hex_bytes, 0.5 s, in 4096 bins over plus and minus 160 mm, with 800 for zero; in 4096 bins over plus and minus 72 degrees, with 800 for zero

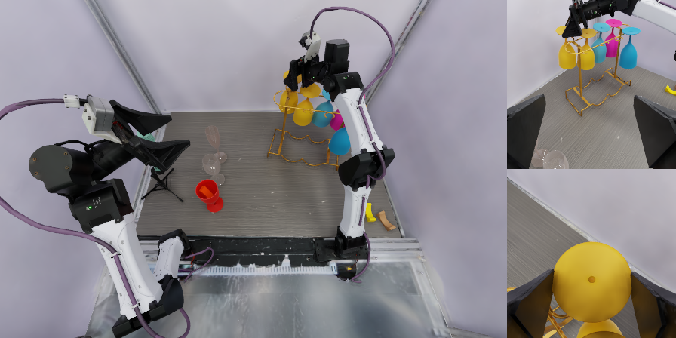R 141 489 681, -57 30 76, 79 -5 61, 75. L -189 345 300, 78 -12 61, 61 0 -79, 86. Camera 855, -2 87 49, 100 3 0

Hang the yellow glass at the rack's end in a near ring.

8B27978C671C8278499D1800800800800800800001
